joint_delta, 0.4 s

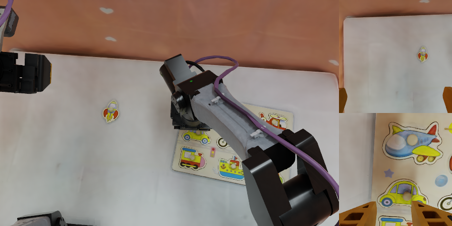R joints 32 105 70 -50 6 31, 302 -61 58, 14 -4 -99, 2 -100 5, 31. L joints 12 78 98 -83 6 12, 280 274 319, 48 0 -88, -2 -100 -1, 93. Camera 24 -26 813, 37 3 -93, 8 -100 0

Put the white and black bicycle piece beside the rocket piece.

R381413421483455385501
